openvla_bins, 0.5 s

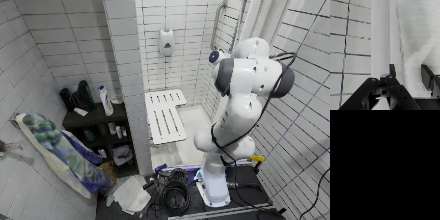R 504 -254 1080, 70 11 70, -55 -54 63, 42. Camera 906, 0 -76 -65

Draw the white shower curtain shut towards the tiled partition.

128 128 128 128 128 128 0
